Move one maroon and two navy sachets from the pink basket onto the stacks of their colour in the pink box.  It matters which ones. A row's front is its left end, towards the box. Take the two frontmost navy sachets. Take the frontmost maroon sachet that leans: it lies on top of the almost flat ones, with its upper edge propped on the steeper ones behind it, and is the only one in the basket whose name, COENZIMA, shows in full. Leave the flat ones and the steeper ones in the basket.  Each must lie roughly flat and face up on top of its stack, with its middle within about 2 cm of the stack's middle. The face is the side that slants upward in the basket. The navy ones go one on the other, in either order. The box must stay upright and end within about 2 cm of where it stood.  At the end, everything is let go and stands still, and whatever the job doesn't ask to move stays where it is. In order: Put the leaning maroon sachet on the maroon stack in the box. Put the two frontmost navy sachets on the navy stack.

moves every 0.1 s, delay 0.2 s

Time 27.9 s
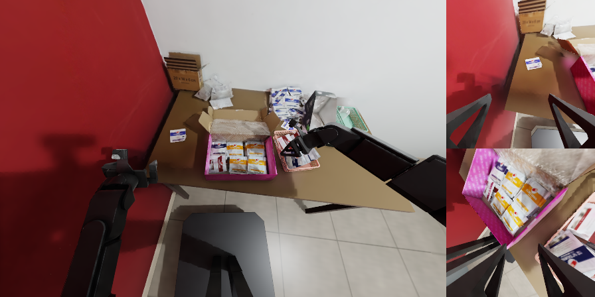C560 R568624322445583503570545556052e628559256 L424610305488552585599515505099e422593187

R582497506492528506492e511489478
R567508505493525506492
R554520503494520504492
R524528503497512502492
R500533502499505501492
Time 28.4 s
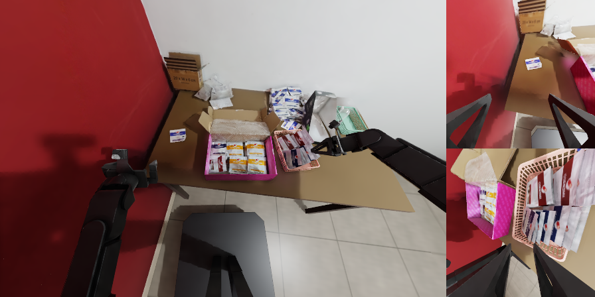C560 R603627324438577517579560513035e633555248 L424610305488552585599515505099e422593187

R482525501500500502492
R482518501500501501492
R489510500500500500492
R489506499500499500495
R491503501
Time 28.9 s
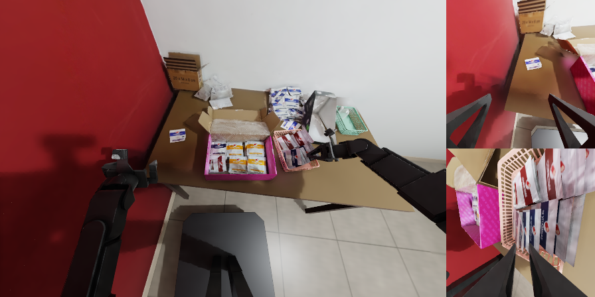C560 R599638324438576519578561509020e629561249 L424610305488552585599515505099e422593187

R494500500
R497498501
R498498501
R498498501
R498498501
R498498501
R498498501
hold
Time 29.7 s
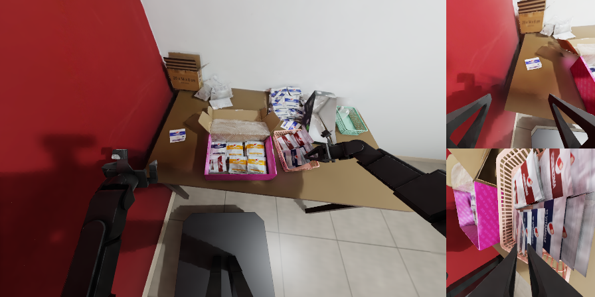C560 R597639324438576518578561510017e629562250 L424610305488552585599515505099e422593187

hold
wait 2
R497502500500501500500
R494505500
R490507499500501500500
R487510498
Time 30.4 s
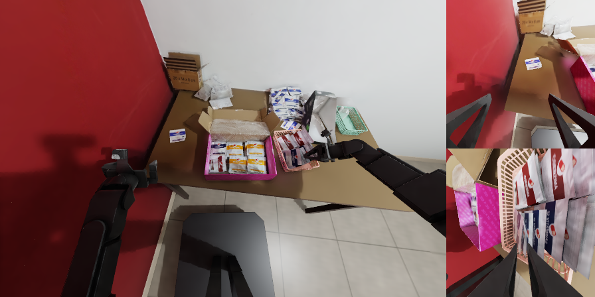C560 R596639325438576519579561510017e628562250 L424610305488552585599515505099e422593187

R484510497
R485510498
R488508498
R491507498
R494505498
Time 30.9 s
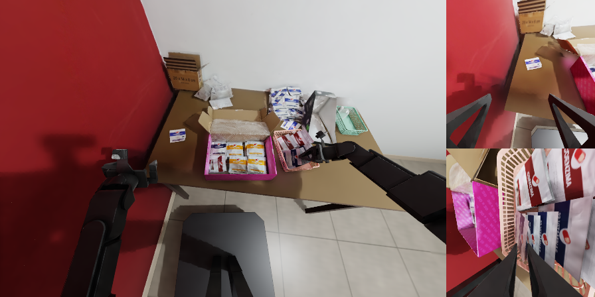C560 R591642325438576520579561509017e627564250 L424610305488552585599515505099e422593187

R496504498
R497503498
R497503498
R497503498
R497503498
R497503498
R498502498
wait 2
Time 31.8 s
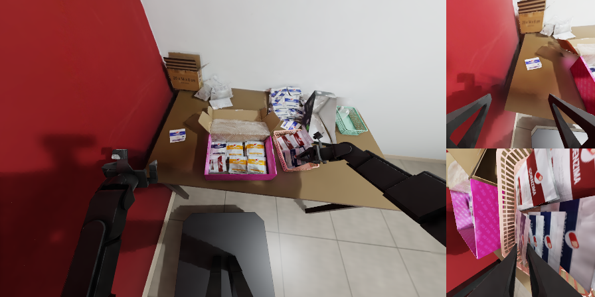C560 R590643324438576520578561509017e627565250 L424610305488552585599515505099e422593187

hold
hold
R500500500500501500484
R500501500500500500484
R500500500501500501495
R502500501
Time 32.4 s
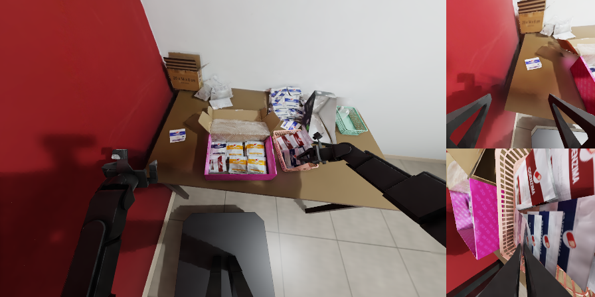C560 R590644324438576520579561508005e626565250 L424610305488552585599515505099e422593187

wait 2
R506495501
R511490502
R515471503
R520454504
R516438505503499498499
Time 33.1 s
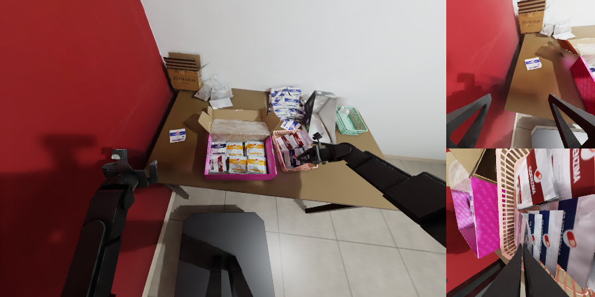C560 R590642324437575519578563508003e627564249 L424610305488552585599515505099e422593187

R505435504503499499499
R495449502503498500499
R495465501502498500499
R498483500
R502490502e501499496
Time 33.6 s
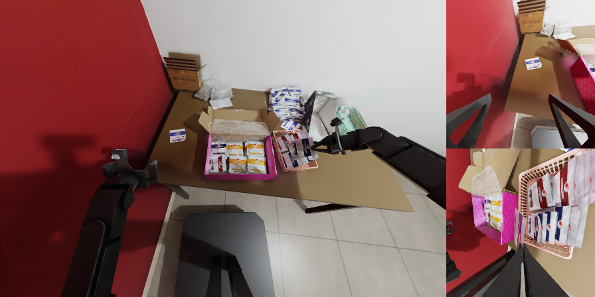C560 R594620325438576520578562508003e635552245 L424610305488552585599515505099e422593187

R504494502e501501497
R503495503
R502498501
R502498501
R502498501
